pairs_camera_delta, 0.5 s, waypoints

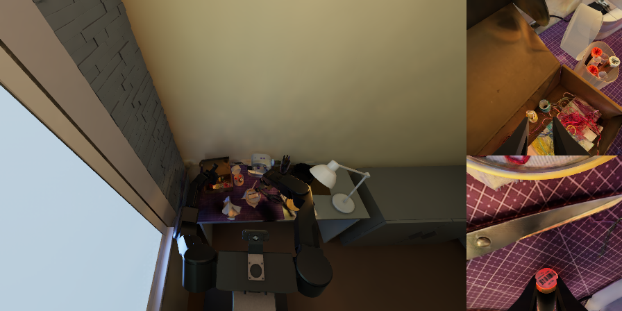R 247 222 1358, 10 42 90, -60 -70 39, 15. L -108 141 1292, 50 -6 87, 77 50 -41, 21. Camera 1216, -2 -63 -78

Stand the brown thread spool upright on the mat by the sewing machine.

R: position x=+0 y=-13 z=-24 rotation rx=+1.8 ry=-1.8 rz=+8.9 grip=-3 | L: grip=+1
